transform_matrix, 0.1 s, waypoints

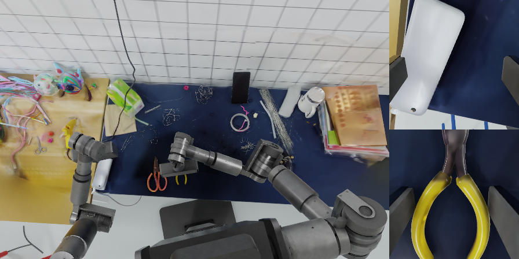R 328 37 13, 0 0 -100, -8 -100 0, 45. L 439 336 102, 0 0 -100, -1 -100 0, 61. Camera 121 20 1287, 29 -7 -95, -22 -98 0
right matrix: 0.997 -0.076 -0.002 0.328 -0.076 -0.997 -0.003 0.037 -0.001 0.003 -1.000 0.013; gripper: 0.045
left matrix: 1.000 -0.006 -0.002 0.439 -0.006 -1.000 -0.004 0.336 -0.002 0.004 -1.000 0.102; gripper: 0.061

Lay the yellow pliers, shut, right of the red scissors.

right matrix: 0.997 -0.079 -0.002 0.328 -0.079 -0.997 -0.003 0.037 -0.001 0.004 -1.000 0.012; gripper: 0.056
left matrix: 1.000 -0.007 -0.001 0.439 -0.007 -1.000 -0.005 0.336 -0.001 0.005 -1.000 0.102; gripper: 0.060
